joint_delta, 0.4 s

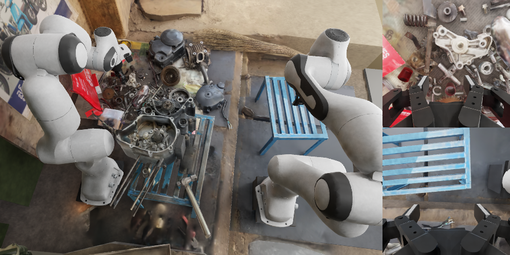R joints 1 -40 0 -153 1 112 45, 333 -391 318, 0 1 -100, -100 -1 0, 85. L joints 14 15 -11 -140 9 155 -2, 490 421 74, 1 1 -100, -73 -68 -1, 55. Camera -282 -17 1219, 42 3 -91, 11 -99 2

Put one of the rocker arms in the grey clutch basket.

L507523499496496520515501
